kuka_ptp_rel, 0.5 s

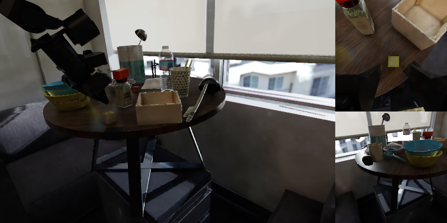R joints -25 84 49 -27 -9 -15, 316 -121 81, 48 -6 -88, -15 -99 -1, 48. Camera -6 -608 253, 74 56 -38, 59 -81 -5

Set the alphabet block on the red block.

PTP_REL {A1 0.67, A2 6.26, A3 -3.40, A4 9.41, A5 0.19, A6 1.01}
GRIP(49.5)
